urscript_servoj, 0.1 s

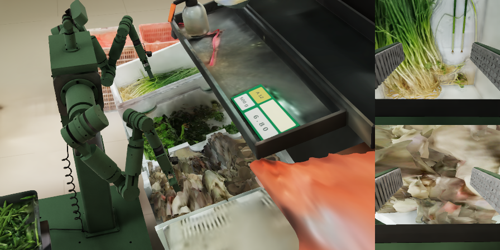R joints 123 -86 73 134 17 -145 -150, 320 -430 65, 31 2 -95, 0 -100 -2, 85. L joints -110 -87 109 -139 -6 141 -23, 396 433 73, 30 0 -95, -2 -100 -1, 85. Camera 3 -1772 1399, 21 77 -60, 96 -26 0
servoj([2.1430, -1.4957, 1.2707, 2.3345, 0.2902, -2.5338, -2.6227]) # right
rq_move(0) # right
servoj([-1.9232, -1.5143, 1.9087, -2.4309, -0.1017, 2.4523, -0.3950]) # left
rq_move(0) # left

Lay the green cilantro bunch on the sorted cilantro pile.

servoj([2.1819, -1.5187, 1.2563, 2.3294, 0.2932, -2.5708, -2.6001]) # right
